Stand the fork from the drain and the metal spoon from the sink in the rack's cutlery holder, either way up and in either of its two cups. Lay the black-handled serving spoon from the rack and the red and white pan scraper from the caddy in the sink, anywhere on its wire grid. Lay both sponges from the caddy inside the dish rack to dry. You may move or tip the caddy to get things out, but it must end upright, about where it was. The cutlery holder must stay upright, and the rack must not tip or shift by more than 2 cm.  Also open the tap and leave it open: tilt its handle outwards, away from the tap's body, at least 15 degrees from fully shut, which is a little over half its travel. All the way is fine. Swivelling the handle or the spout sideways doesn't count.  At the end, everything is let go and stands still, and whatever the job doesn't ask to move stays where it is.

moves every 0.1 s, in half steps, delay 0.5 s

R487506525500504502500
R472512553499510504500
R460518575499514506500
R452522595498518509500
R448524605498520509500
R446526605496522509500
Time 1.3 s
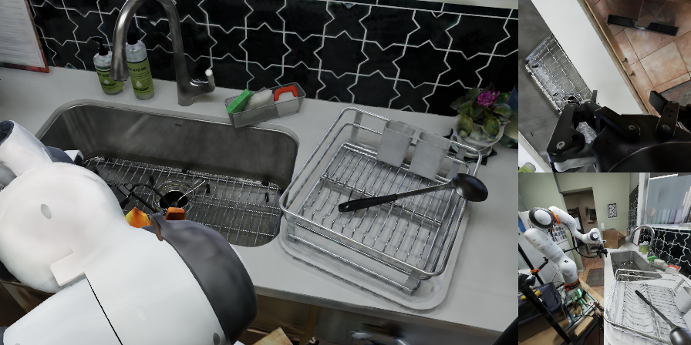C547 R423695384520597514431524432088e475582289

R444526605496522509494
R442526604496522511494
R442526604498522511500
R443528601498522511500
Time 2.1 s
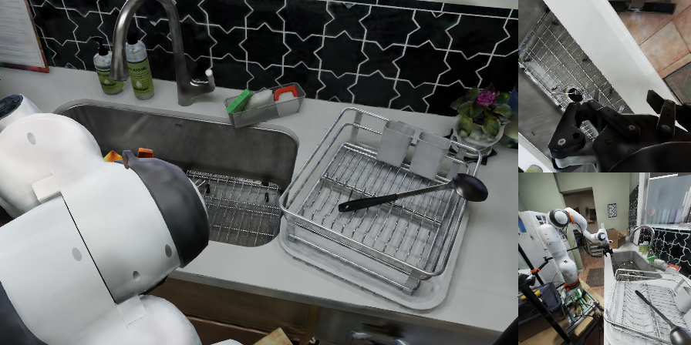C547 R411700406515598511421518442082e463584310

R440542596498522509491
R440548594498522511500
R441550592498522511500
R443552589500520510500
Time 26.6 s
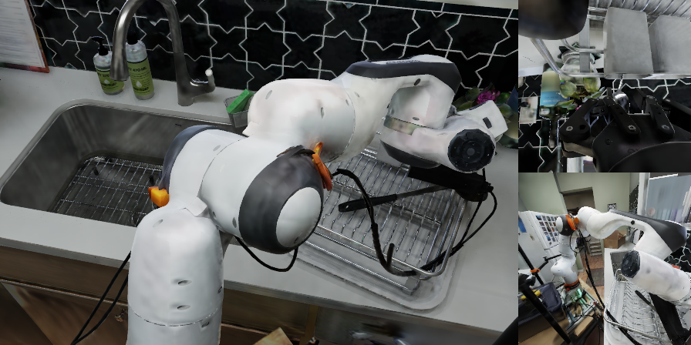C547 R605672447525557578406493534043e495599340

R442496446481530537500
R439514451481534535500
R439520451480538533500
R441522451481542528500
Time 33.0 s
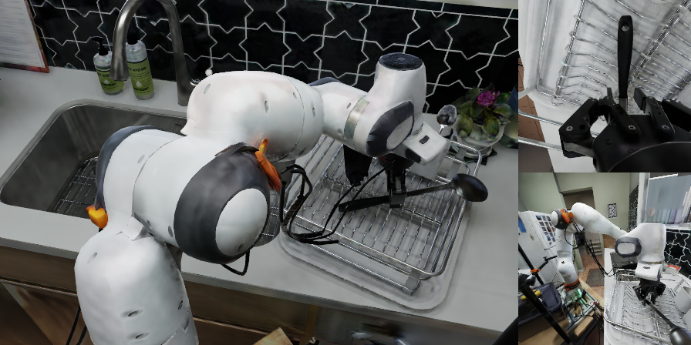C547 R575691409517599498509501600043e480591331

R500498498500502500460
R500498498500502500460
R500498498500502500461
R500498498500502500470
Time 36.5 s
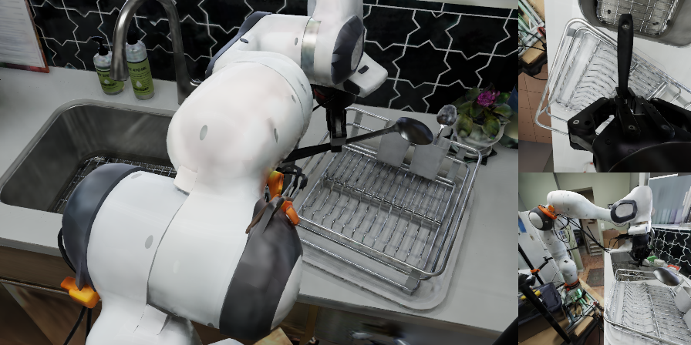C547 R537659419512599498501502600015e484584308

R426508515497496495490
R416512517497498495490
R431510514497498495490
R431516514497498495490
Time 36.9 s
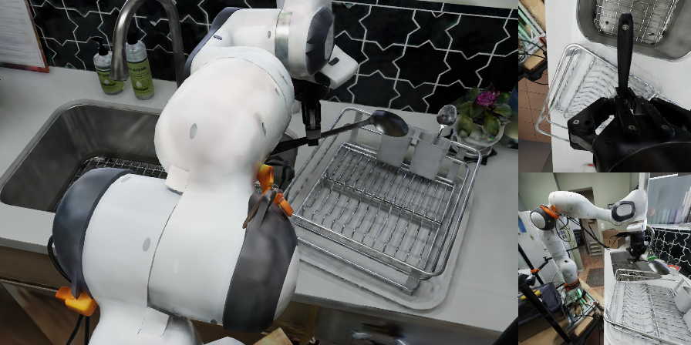C547 R526658422513599497500503600015e483584308

R430522516496498493490
R422528520496498493490
R437524521496498493490
R438532525496498493490
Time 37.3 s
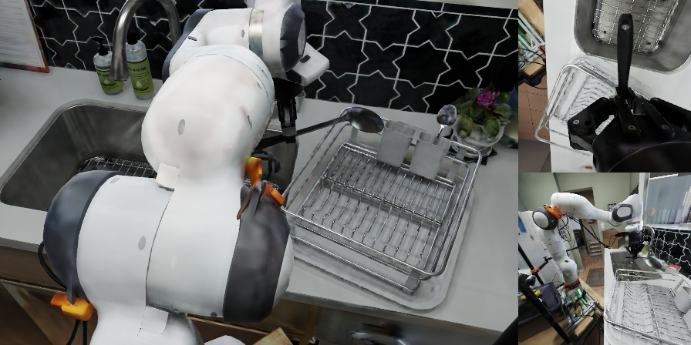C547 R514660425513599497499503600015e482584309

R436540527499498494490
R427548531
R438542527
R436548527
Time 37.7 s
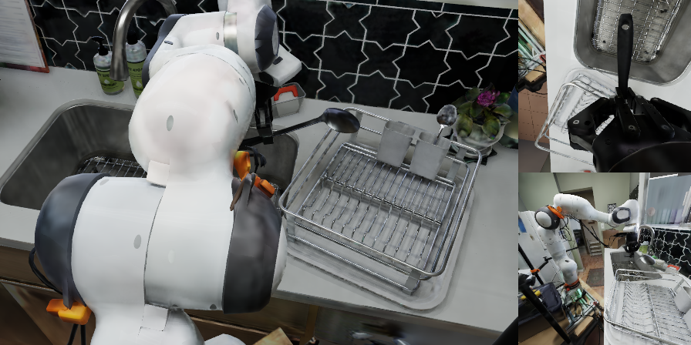C547 R503663427514599496498505600015e480584310

R434556528
R426564529
R440554525
R439560523498502502490
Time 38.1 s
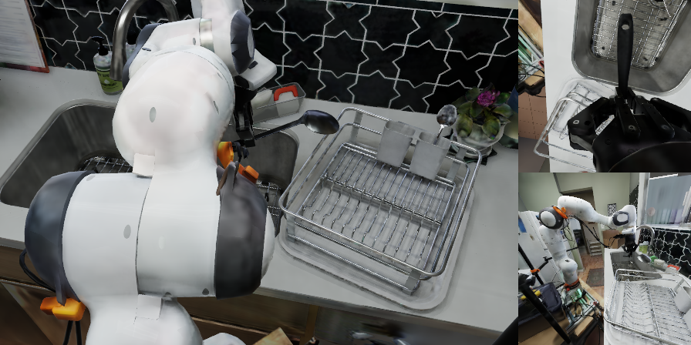C547 R494668429516599495497505600015e477584313

R439566523
R435574523
R449564521500500502490
R448570517501502504490
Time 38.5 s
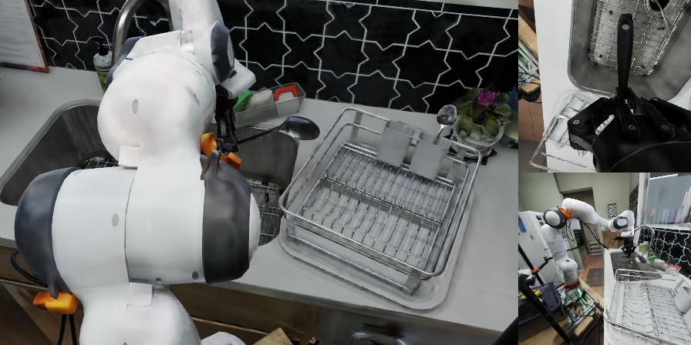C547 R485674431516599495497505600015e474585316

R448576517
R446586513499502506490
R456572513
R459578510499502506490
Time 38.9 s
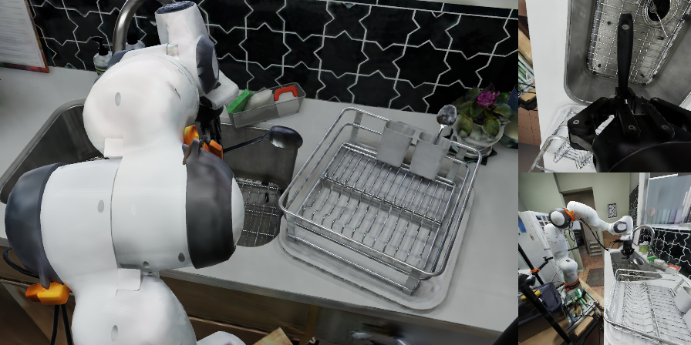C547 R476684433514599495498506600015e469586320

R461584510502502508490
R459594508502502510490
R469578506502500508490
R473584506500500508490
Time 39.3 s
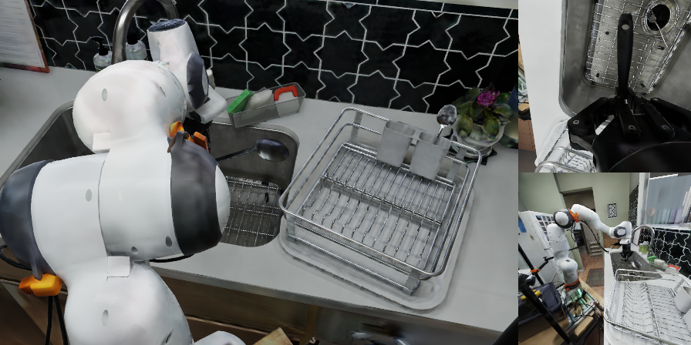C547 R470692433512599494498506600015e466587323

R475588505500500510490
R476600503500500512490
R484584503500498508490
R490590502500498508490
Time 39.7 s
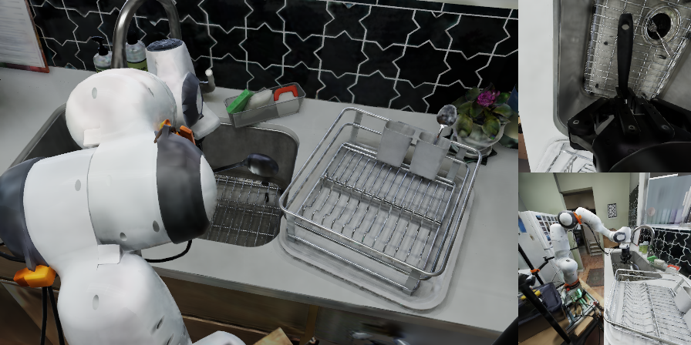C547 R464703433508600495500505600015e463589326

R492594502500498510490
R492602500501498514490
R496586501500496510490
R500590500500498510490
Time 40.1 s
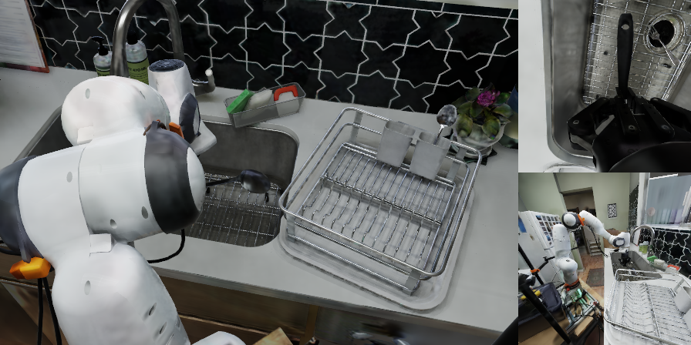C547 R460714433503600495503505600015e459591330

R502594500502498512490
R502604498503498514490
R505588497502498510490
R509592496500498508490
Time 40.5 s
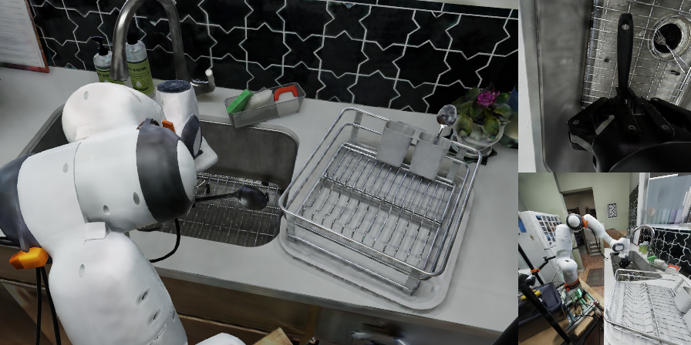C547 R458727431497600494504506600015e456595336

R510590498500498510490
R510590498502498510490
R512586500502498508490
R510576500501498506490
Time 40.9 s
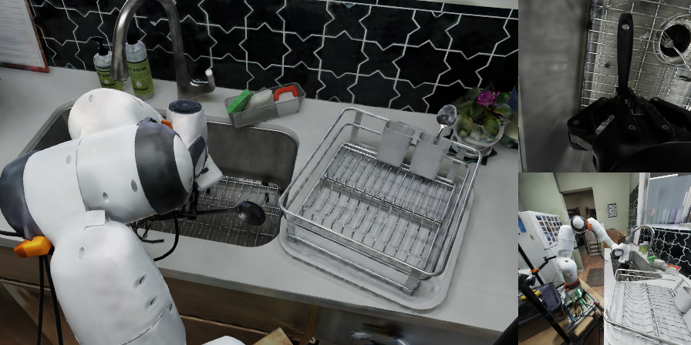C547 R458737430492600495505505600015e455598341

R507566503
R502554508
R500546510
R500542512
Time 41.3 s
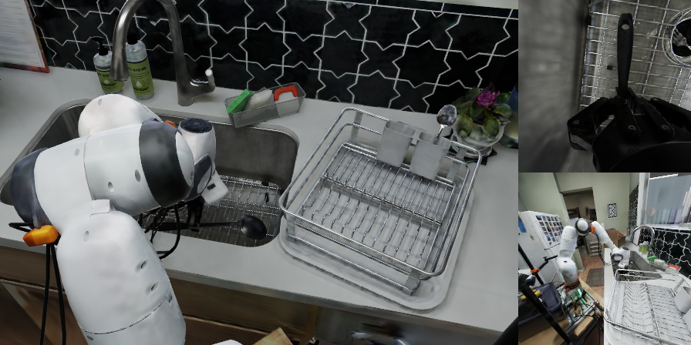C547 R459748429488599495507505600015e454602346

R500540512
R502540512
R502542512
R502538512
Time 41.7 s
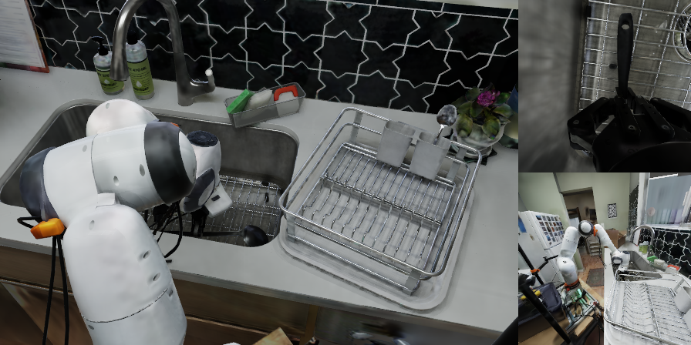C547 R460754428487599495507506600015e454606350

R502532512
R502526512
R502522512
R502522512
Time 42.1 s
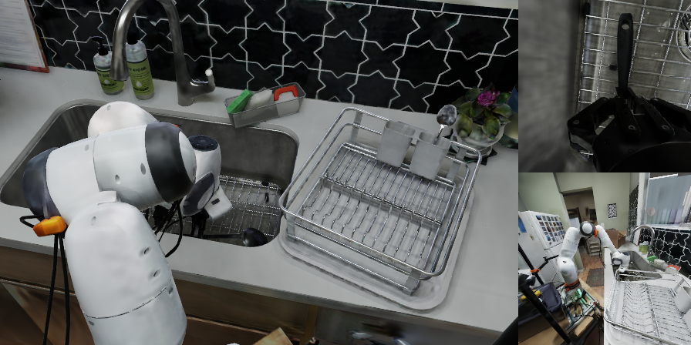C547 R459757428487599495507506600015e454607351

R504520509
R503514505
R501508504
hold
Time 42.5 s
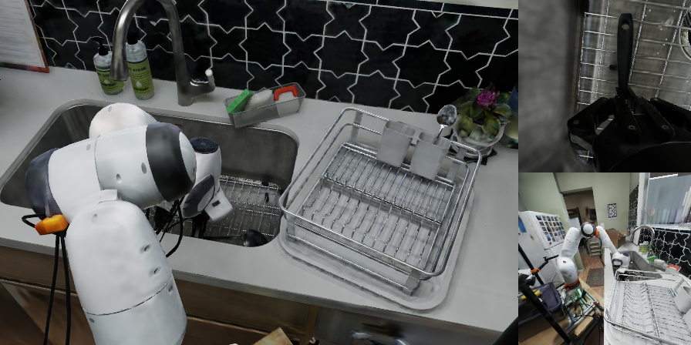C547 R459759428487599495507506600015e454609353

R496498501
R498496498
R499496496
R499496496
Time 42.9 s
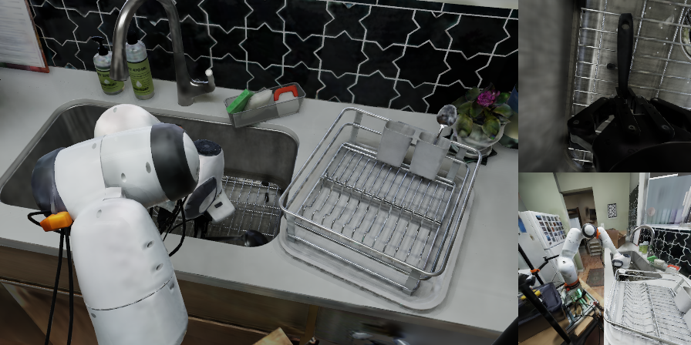C547 R460762429486599495505505600015e454610355

R499496496
R499496496
R499496496
R499496496
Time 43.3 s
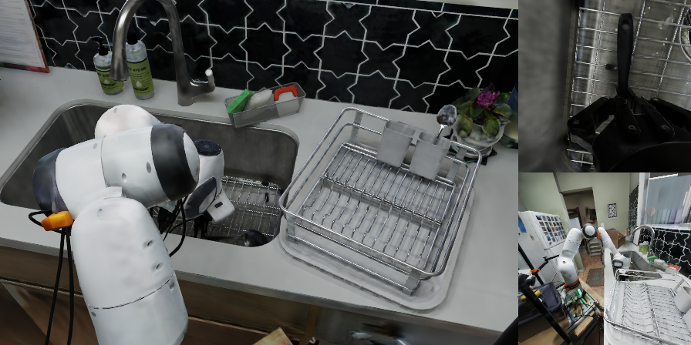C547 R460762430486599496505505600015e454611355

R499496496
R499496496500500500526
R499496496500500500526
R499496496500500500524
R499498496500500500516
R501500494500500500507
R501500494
R501500494
hold
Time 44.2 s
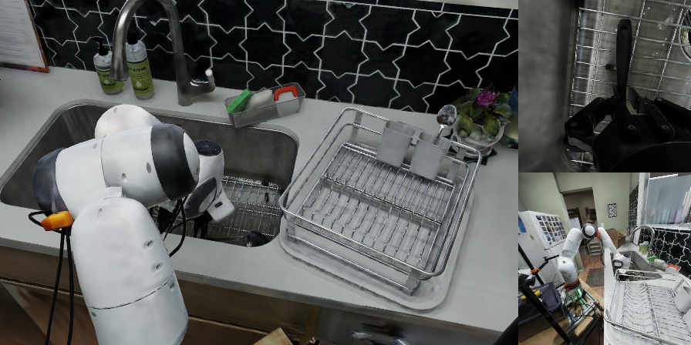C547 R460761430486599496505505600033e454611355

hold
hold
hold
hold
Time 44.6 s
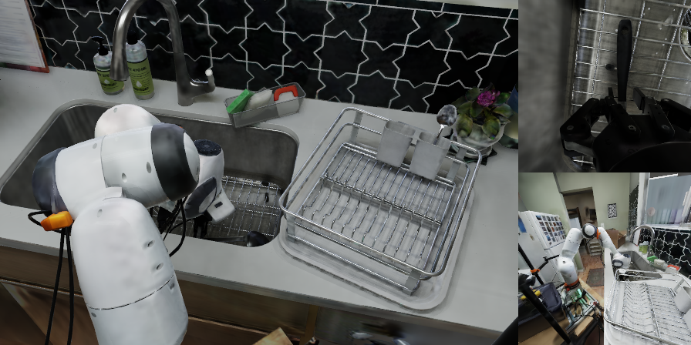C547 R460761429486599496505505600040e454610355

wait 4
R496464509500494500500
R491426516500488498500
R482416540501474496500
R475422556499462496500
R481448547497470496500
R486476560497466495500
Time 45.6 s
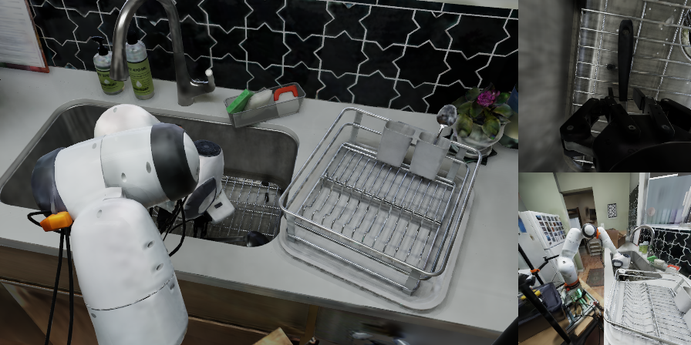C547 R460761429486599496505505600040e454609353

R488494570498462490500
R491504567496466491500
R488514580498464490500
R485522589498462490500
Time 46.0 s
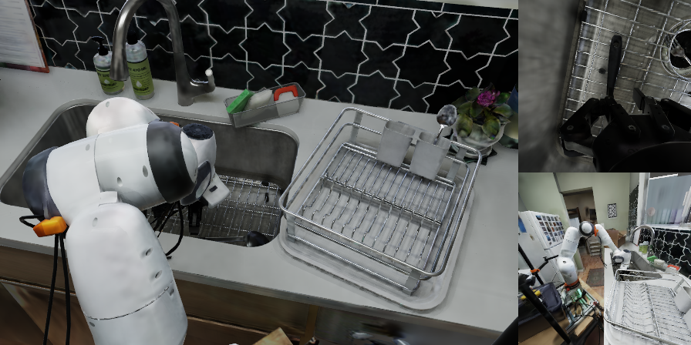C547 R455749436487599498491501600040e454606351

R486524582496466491500
R485526589496464491500
R488524590496464491500
R489524588496466491500
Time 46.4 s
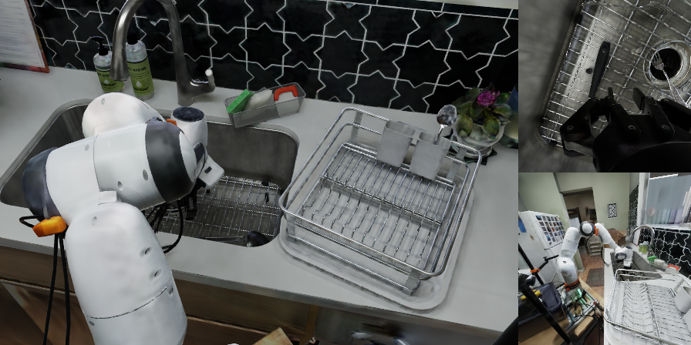C547 R451746444489599499474499597040e453608352

R499522567496476493500
R502522559496480493500
R504522550494482493500
R504518548494482493500
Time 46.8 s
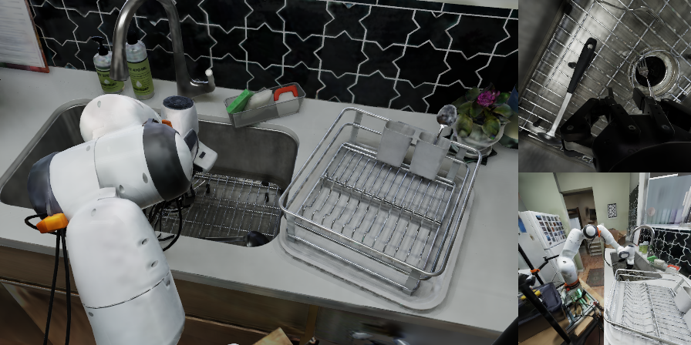C547 R447746455492600499458497591040e451614357

R503518544495484495500
R506518540495486495500
R507518533495488495500
R508518531494488493500
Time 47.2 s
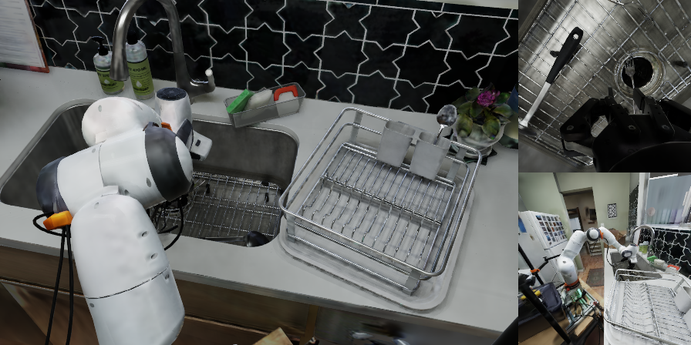C547 R444747463494600500448497585040e451620361

R508516529494490493500
R508516529494490493500
R509516523495492495500
R512516518495494495500
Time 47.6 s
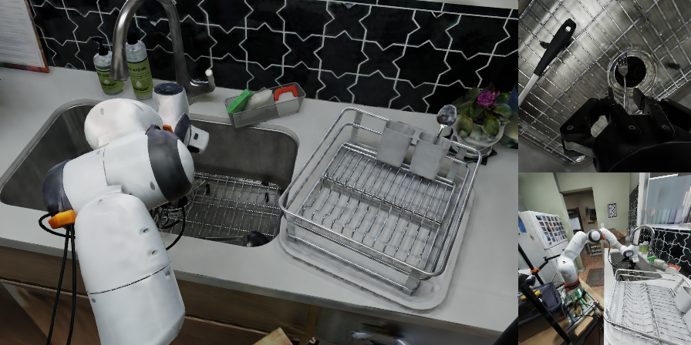C547 R443747468494600500442497581040e450624363

R515516511493496495500
R516516509493498495500
R516516507493498495500
R516516507495498495500
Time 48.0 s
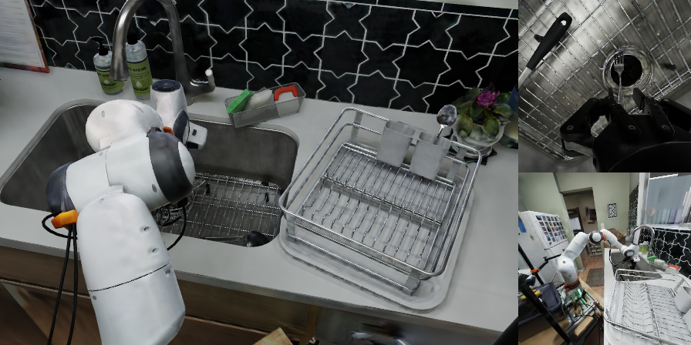C547 R442747471495600500439497579040e450626364

R512512510
R506506509
R500500508
R497496505
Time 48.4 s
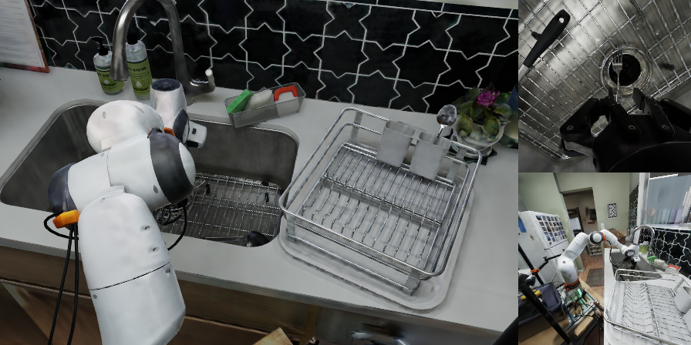C547 R442748471495600499438498578040e451627365

R496496501
R498496498
hold
hold
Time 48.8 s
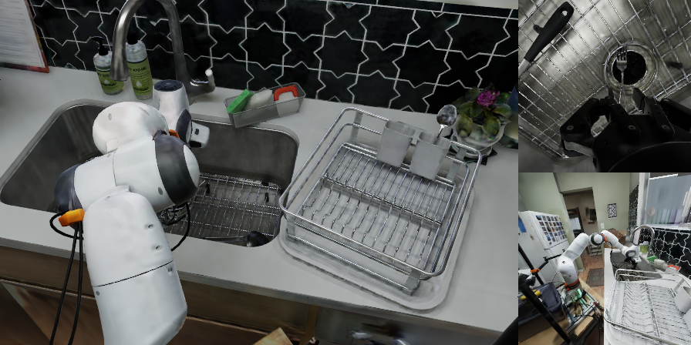C547 R444750472497600498437500577040e452629366

hold
hold
hold
hold
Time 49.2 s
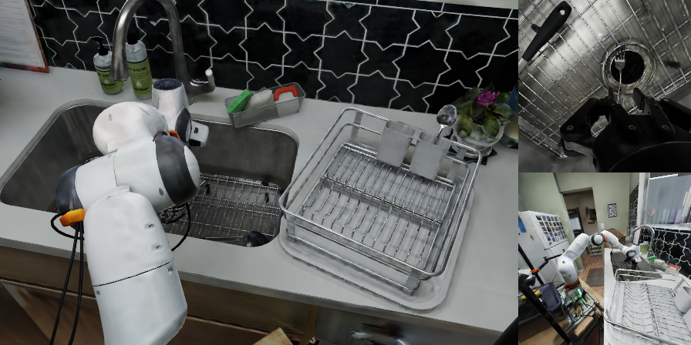C547 R444749473497600498437500578040e452630367

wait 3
R496524503498498509484
R494550509495498517484
R491570516495498524488
R493578524495496527500
R494572530495496527500
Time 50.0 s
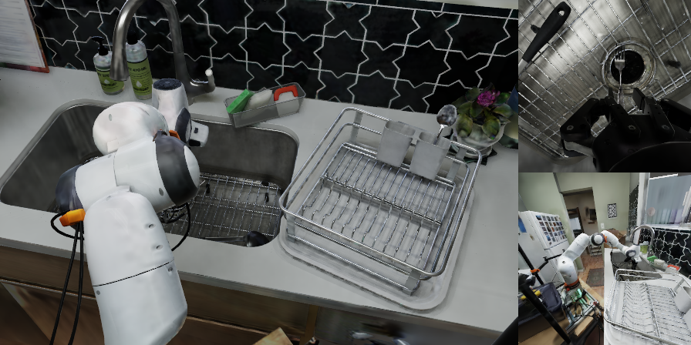C547 R444749473497600498437500578040e452630367

R493560528498496521500
R491548526501494514500
R486540523502494512500
R484532520502494510500
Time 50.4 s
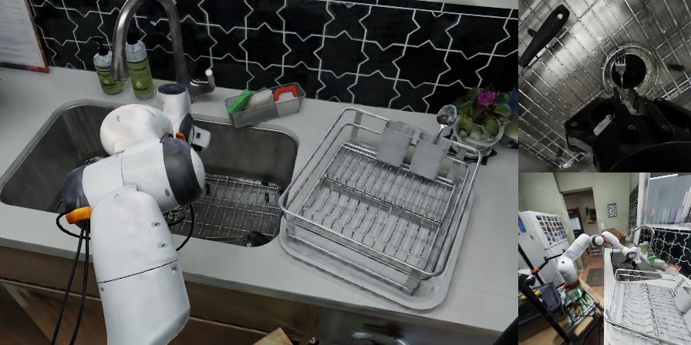C547 R443756472491599495438498579024e454634369

R488528519502496510500
R491528518504496507500
R493528518504496507500
R495528517504496507500
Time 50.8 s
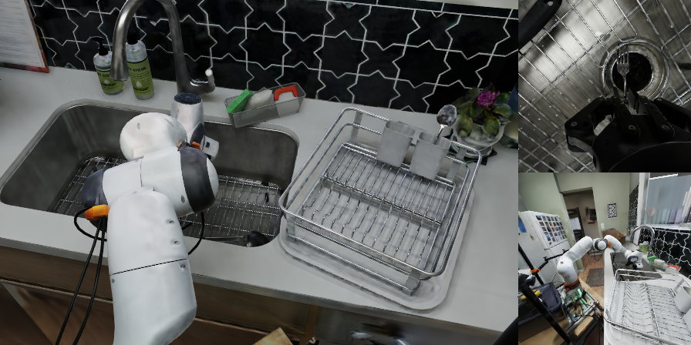C547 R444764473486599493438497579024e457640372

R493522518504496507500
R496518519504496507500
R498514519504496507500
R497512517504496507500
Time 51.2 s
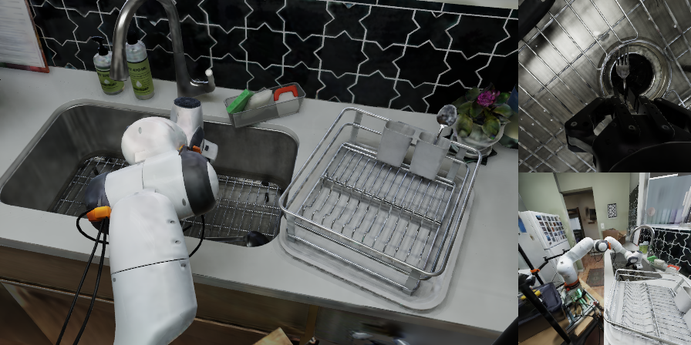C547 R443767473486599493438497578024e457643373

R497510517504496507500
R497510515504496507500
R497508515504498507500
R498506511
